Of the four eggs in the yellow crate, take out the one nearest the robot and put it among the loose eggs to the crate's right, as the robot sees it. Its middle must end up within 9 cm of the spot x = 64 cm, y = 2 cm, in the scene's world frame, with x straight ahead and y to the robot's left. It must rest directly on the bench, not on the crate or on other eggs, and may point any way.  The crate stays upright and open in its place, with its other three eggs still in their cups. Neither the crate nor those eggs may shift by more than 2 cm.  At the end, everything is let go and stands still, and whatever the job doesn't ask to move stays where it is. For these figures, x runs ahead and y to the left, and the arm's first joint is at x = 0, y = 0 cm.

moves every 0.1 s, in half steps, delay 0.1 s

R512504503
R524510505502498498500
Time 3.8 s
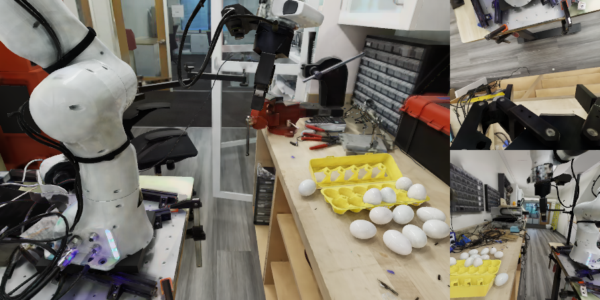C527 R517548384480595475517528594088e418455373

R557522511504496494500
R589534517507492490500
R627550524509486485500
R655562525511482481500
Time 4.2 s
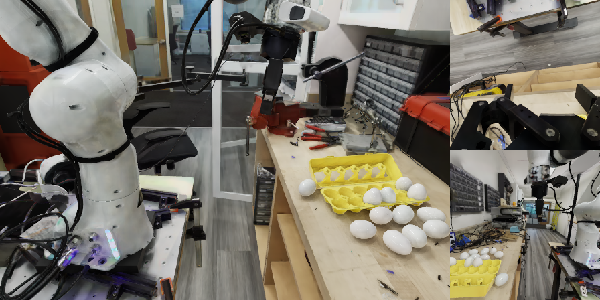C527 R525551387485596478517525595088e423454373

R671572524513476477500
R679578525516474475500
R679584527518472473500
R679588527518470471500
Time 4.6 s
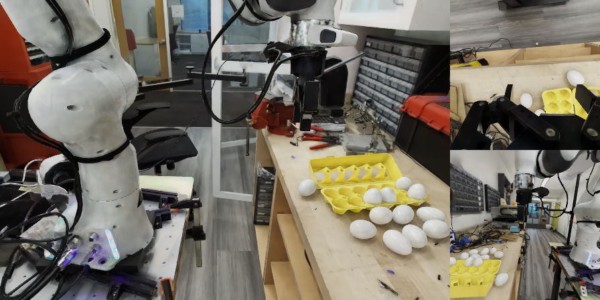C527 R548562392501599485509515598088e440451373

R675592525518470471500
R673596524516472471500
R661598522514476475500
R653598521511478477500
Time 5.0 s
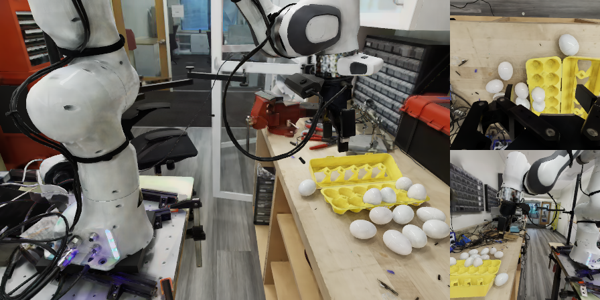C527 R572575397519598496497505600088e461453373

R629586518509482483500
R611576515507486486500
R584554509504490492500
R564534506500494494500
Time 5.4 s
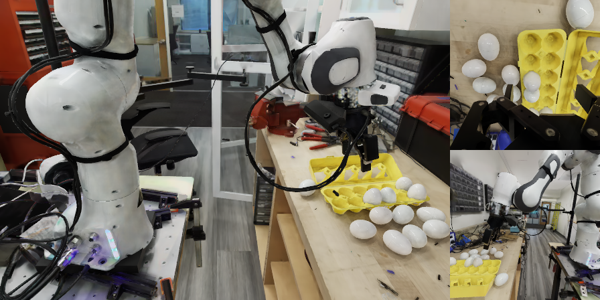C527 R589588400527596503490500599088e480460371

R542514501500494496500
R528502498498496496500
R518496497
R512494495
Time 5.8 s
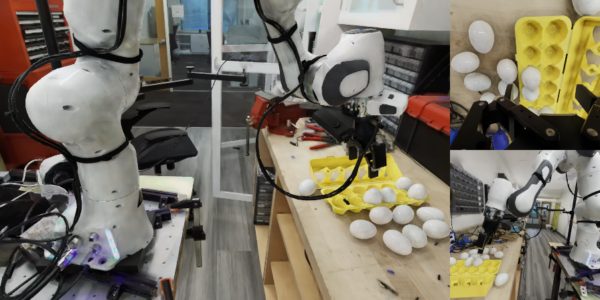C527 R594592401527596504489499599088e487463371

R508496494
R508496494
R506498494
R504498496
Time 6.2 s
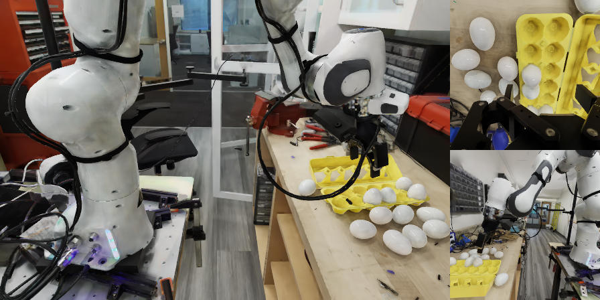C527 R595592401528596504487500599088e487463371

hold
hold
hold
hold
R506508500500500500473
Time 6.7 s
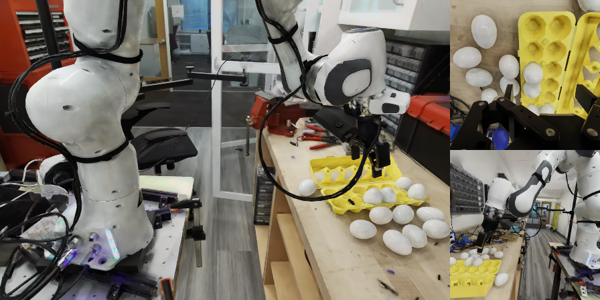C527 R596591401529596504487500599088e487464371

R512516499500500500473
R526536498500498500476
R538554496500498500485
R544564499502498500494
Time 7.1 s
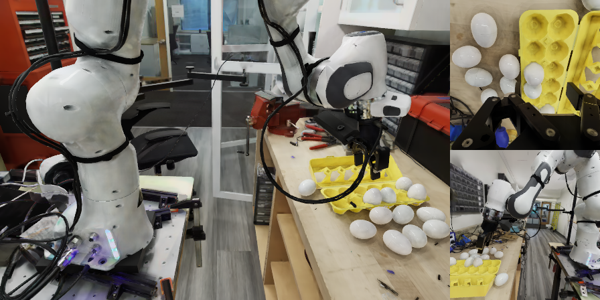C527 R598595400529596503486501599061e490466371

R546570499
R542566503
R536560504
R530550506
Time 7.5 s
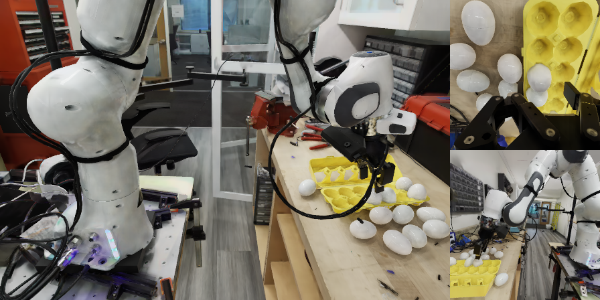C527 R602604399528596504486500599061e497471370

R524542505
R520534505
R516526503
R514518503
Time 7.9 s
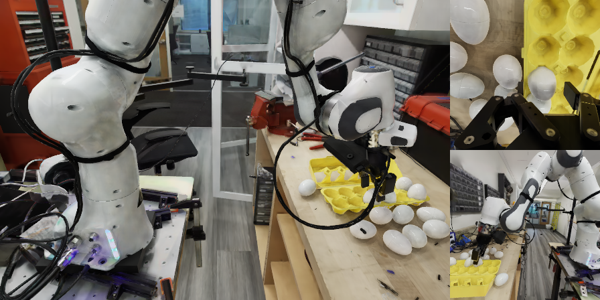C527 R605610400528596505485500599061e502476371

R510512503
R508506502
R504502502
hold
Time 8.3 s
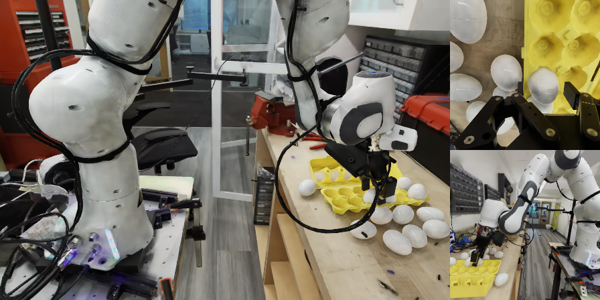C527 R606613400528596505484500599061e504478371

hold
R502498500500502500460
R502498500500502500460
R502498500500502500460
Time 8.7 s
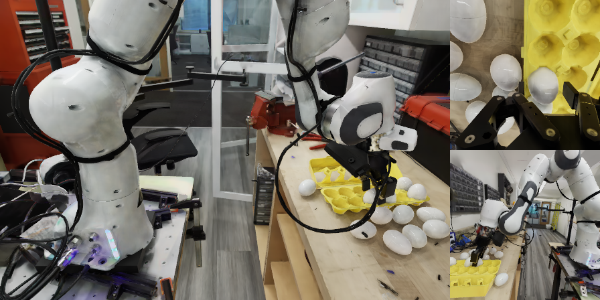C527 R606613400529596505484500599054e504478371

R500498500500502500460
R500500500500502500460
R500500500500502500460
R500500500500500500460
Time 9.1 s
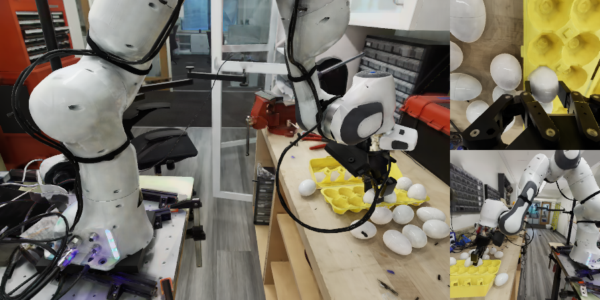C527 R606612400529596504485500599042e504478372

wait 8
R498492500
R498486500
R496466500
R494446500
R483428479495492510490
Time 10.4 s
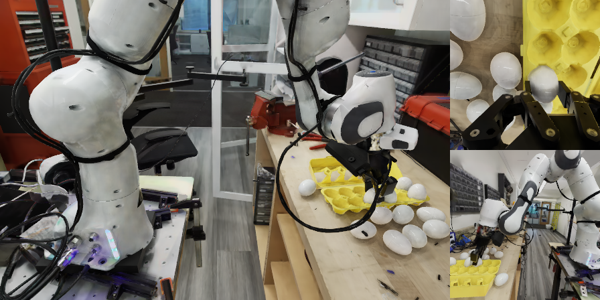C527 R607611400530595504485500599042e503477371

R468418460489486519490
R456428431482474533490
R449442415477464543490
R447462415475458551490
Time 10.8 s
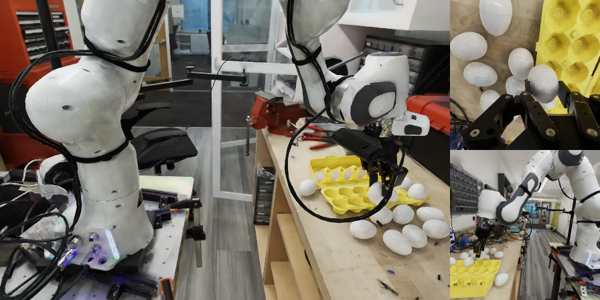C527 R604602391518598497475508596042e500473369

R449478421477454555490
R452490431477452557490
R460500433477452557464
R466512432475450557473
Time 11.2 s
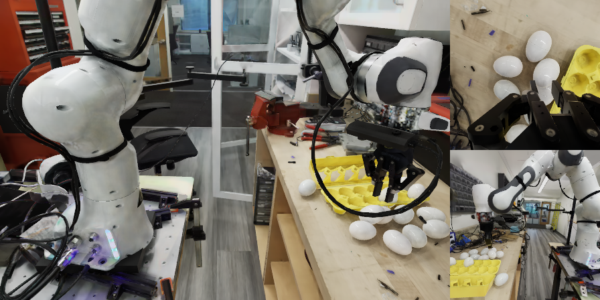C527 R596598377492598482451512586018e500474367

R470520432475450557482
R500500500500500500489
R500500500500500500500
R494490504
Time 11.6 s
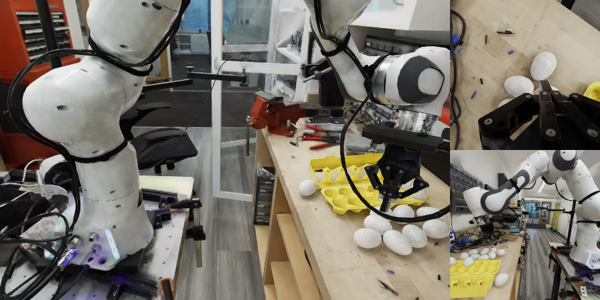C527 R595601371483595473440512579000e504478366

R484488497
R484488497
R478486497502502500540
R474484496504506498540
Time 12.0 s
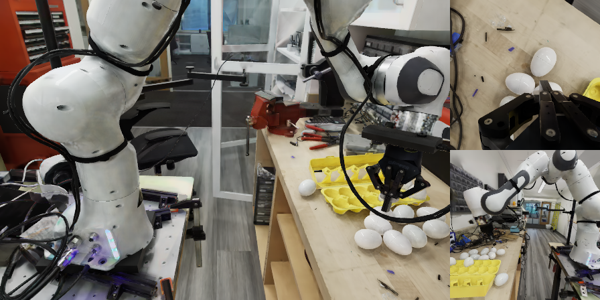C527 R595601371483595473440512579001e504478366

R464482494509516491540
R456482493513524483540
R444482495520538475540
R434480494526548468540
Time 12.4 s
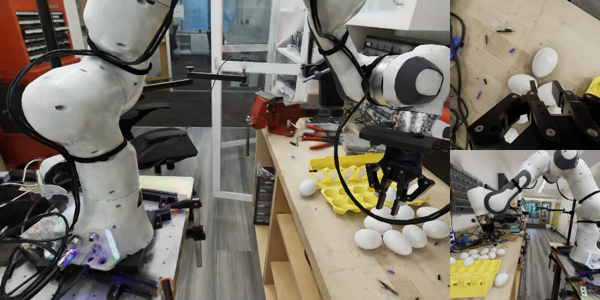C527 R594600369488597477448514584037e500474365

R426480494528554464540
R422480491528556460540
R420482491526554464534
R422484491526552466525
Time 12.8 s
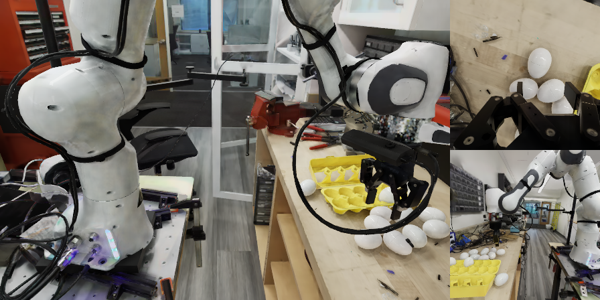C527 R590599368501599490470510595067e492467363

R428486494522544471517
R434486492517538477508
R444488495513528483500
R454488495509520489500
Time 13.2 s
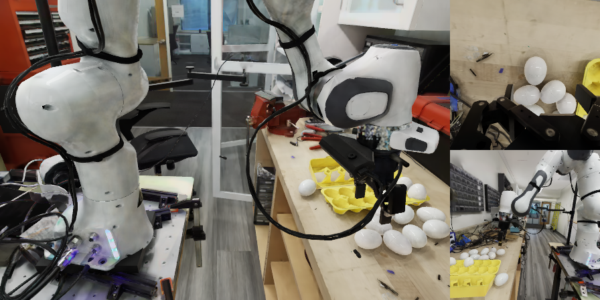C527 R583599367516599499493502600088e484462362

R464488498506514492500
R474488498504510496500
R478488501504506498500
R482488501504506498500
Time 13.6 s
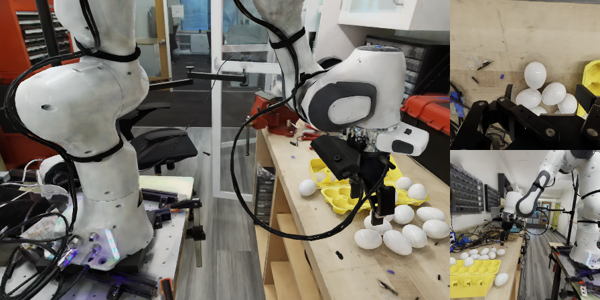C527 R580599366518598499497501600088e481460363

R484490501504506498500
R484490501
R484490501
R488492501
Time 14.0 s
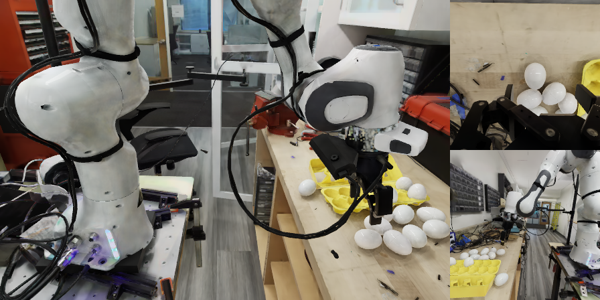C527 R579598366519598500500500600088e480459363

R494494502
hold
hold
R504504498
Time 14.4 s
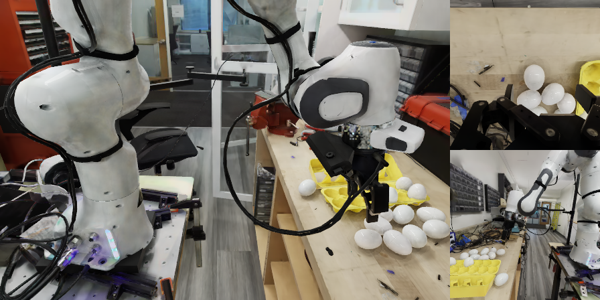C527 R578597367519598500500500600088e478459363

R504504498
R504504500
R504504500
R504504502
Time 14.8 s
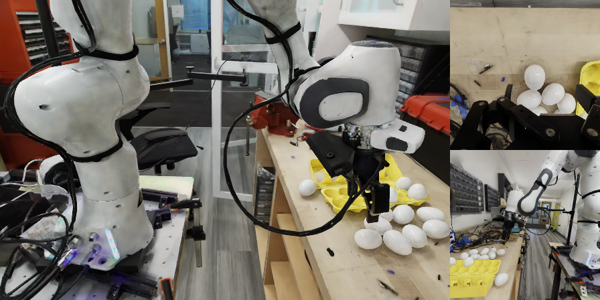C527 R578597366519598500499500600088e478459363

R504504502
R504504502
R504504502
R510512501500498502474
R516518499500498504474
R528536498499494510477
R538552494497490514486
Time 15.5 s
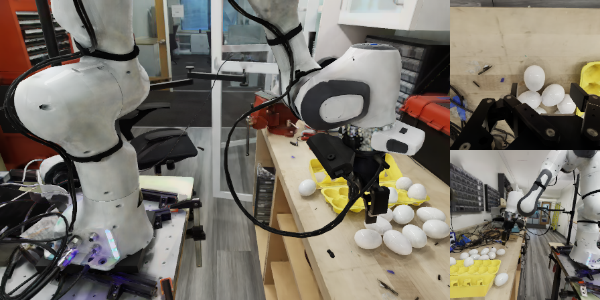C527 R578599366519598501499499600071e480460362

R541564492497488518495
R541570490497488520500
R535568488495490516500
R529564488495494510500
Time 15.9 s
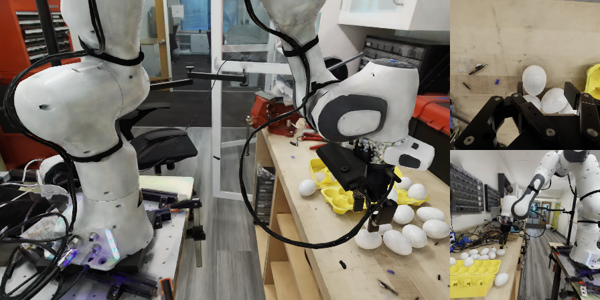C527 R583606367512599503494498600062e489465360

R519556487494496508500
R513548489494496506500
R511538491492496502500
R510530493492498502500
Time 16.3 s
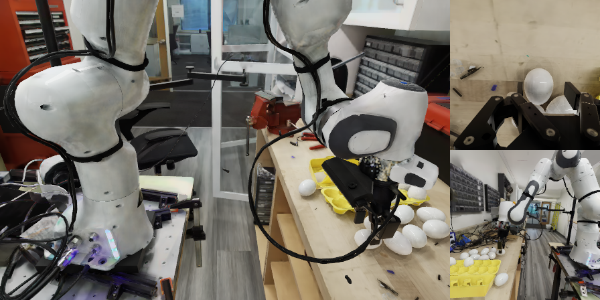C527 R585616366508600504493497600062e496470358

R510522493494498500500
R508514492494500500500
R509508491494500500500
R507504490492500500500
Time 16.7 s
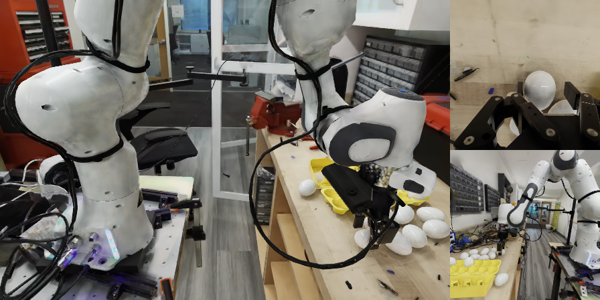C527 R585618367508600504492497600062e498472358

R507502490492500500500
R507502490492500500500
R505502490494500500460
R504502492496502500460
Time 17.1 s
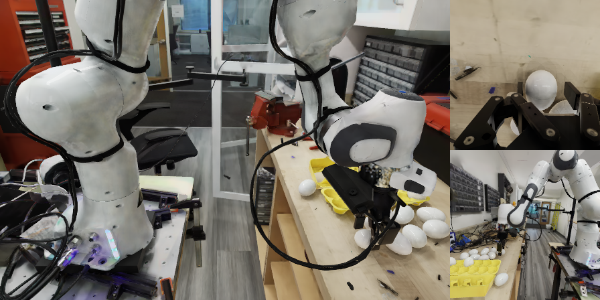C527 R586618366508600502491499600059e498472358

R502502496496502500460
R502500498498500500460
R500500500500500500460
R498500500500500500460
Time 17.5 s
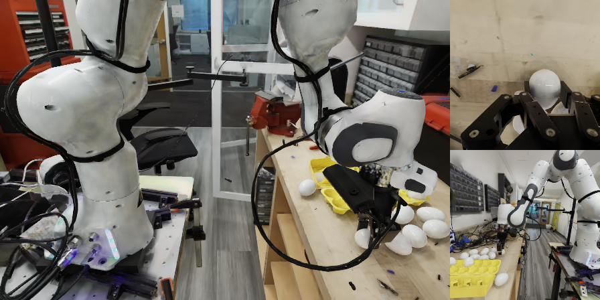C527 R586618366509600500492500600045e499473359

R498500498500500500460
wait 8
R498496500
R496490500
R494478508500510500490
R489466515500520500490
R484466531500534500490
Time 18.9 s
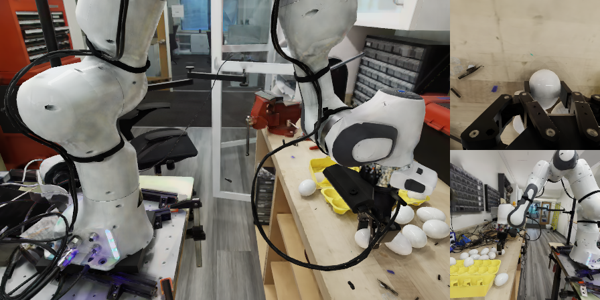C527 R586618366509600500494500600045e498472359

R477468547500542502490
R475482549500542502490
R475496545500538502490
R480504529500528502490
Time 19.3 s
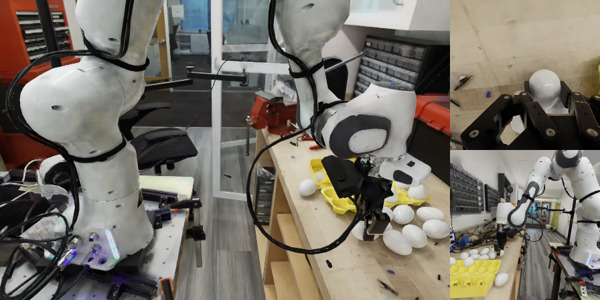C527 R586617371509600499513500599045e498471363

R487508517500518502490
R492506508500510502490
R496506506502506500490
R498504506
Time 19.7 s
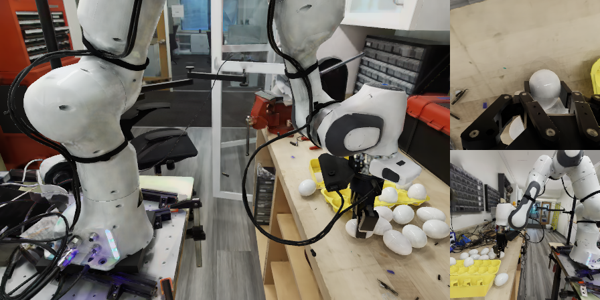C527 R584618373508600497522501598045e498471365

R500502506
R498500508
R498500508
R498500508502502500514
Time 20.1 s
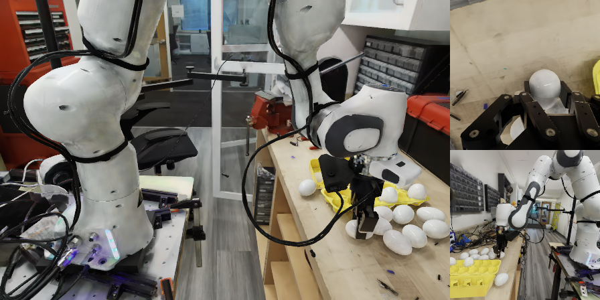C527 R584618373508600497522501598045e498472365

R498500508502502500513
R498500508502502500513
R498500508502502500507
R498500506
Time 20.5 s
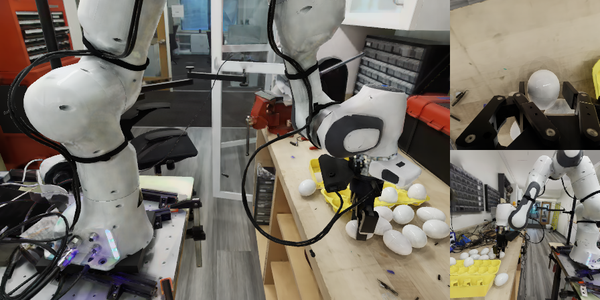C527 R584618373508600497522501597058e498472366

R498498504
hold
hold
hold
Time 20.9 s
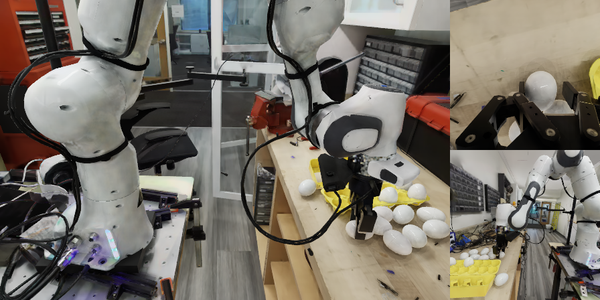C527 R584619374508600498523500597058e498472366

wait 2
R500492500
R500484500
R500464500
R500446500
R504430496518508497500
R508420494538516494500
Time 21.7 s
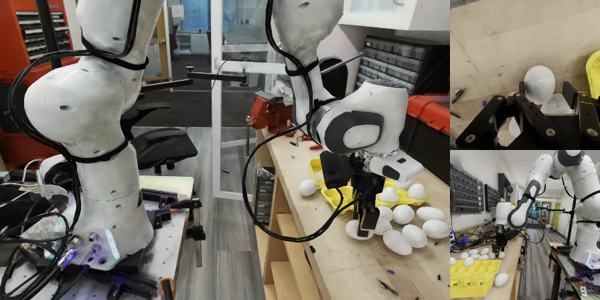C527 R585615374510600499525498597058e496470365

R515428485555522491500
R522438471561526490500
R528458470559524490500
R533472478555520489500
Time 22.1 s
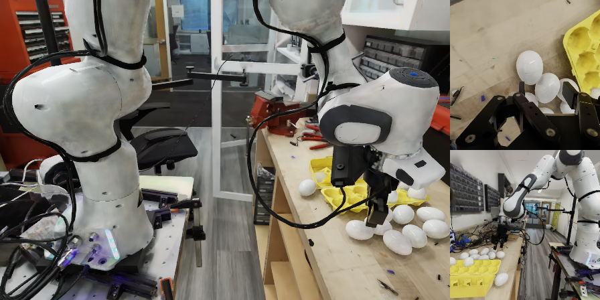C527 R589606372517596523537472588058e492467356

R533486492543514493500
R536494504532508494500
R533496512522502495500
R529494518516498497500
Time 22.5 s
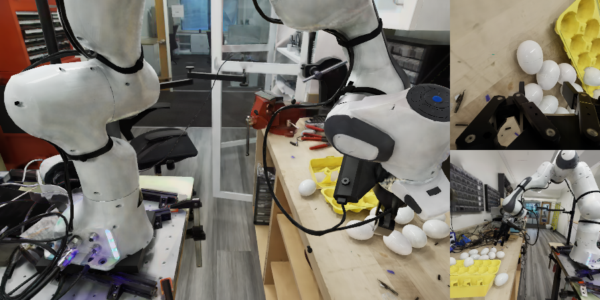C527 R591604368524589539544454577058e491469347

R523490517512496499500
R519488513508496498500
R515486511508496498500
R513488509508496498500
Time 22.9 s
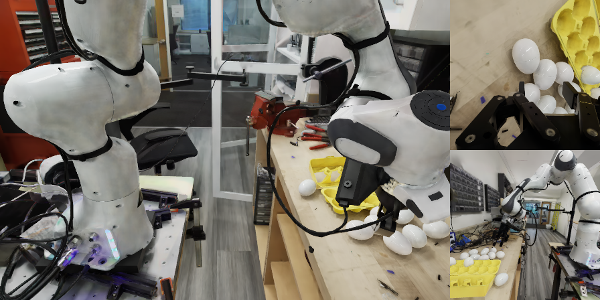C527 R593605369524588541544453576058e492470345

R512490505506498498500
R508496500
R504500500
hold
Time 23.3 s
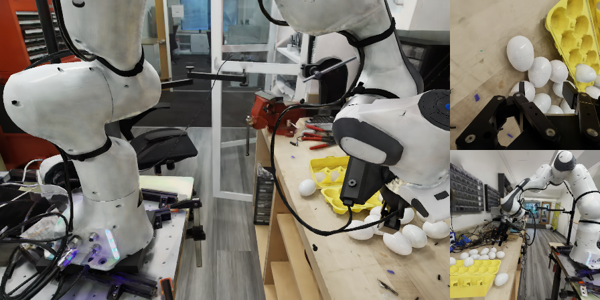C527 R594603369524587543543450576058e491470344

hold
hold
hold
hold
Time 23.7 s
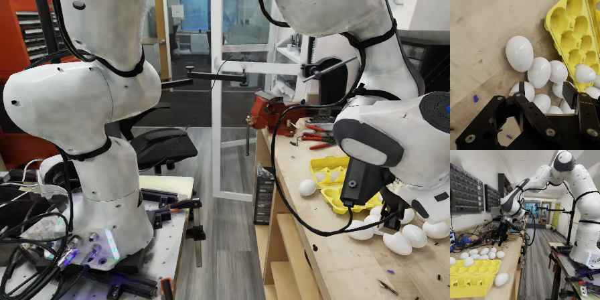C527 R594603370524586544543450575058e492471343

hold
R502506504
R506512508498498502500
R511526517494496502500
R517540525492492504500
R519550525492494504500
R521556521492496504500
R519556513492500502500
